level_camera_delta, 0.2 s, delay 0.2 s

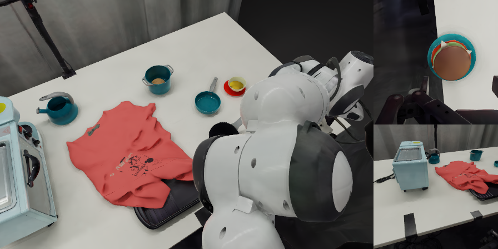R 417 752 385, -6 98 -17, -44 12 89, 84. Camera 871, 0 86 51, 100 0 0

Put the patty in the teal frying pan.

R498561491499500500499
